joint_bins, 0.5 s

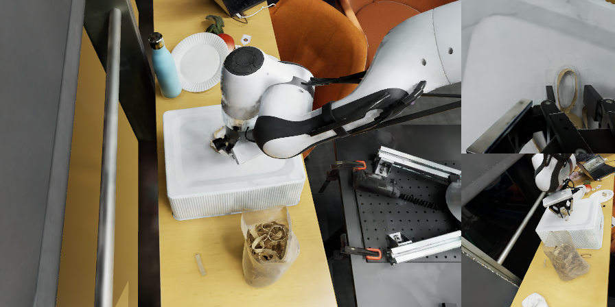R joints 1 27 -8 -103 5 130 51, 647 -71 184, 0 1 -100, 87 49 0, 38. Camera 656 355 1009, 2 -45 -89, -100 -4 0

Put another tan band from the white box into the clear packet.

128 130 128 127 128 131 128 108
